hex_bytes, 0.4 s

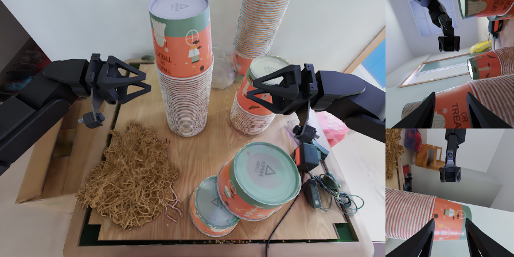R 131 265 257, -100 0 8, -2 -98 -21, 42. L -108 264 278, 100 1 -4, 0 98 22, 42. Base. Camera 609, 0 85 52, 100 0 0

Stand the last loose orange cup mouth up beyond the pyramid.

6957CF8D87C09944CC8266FD8086DD7CC879B3882E800800800
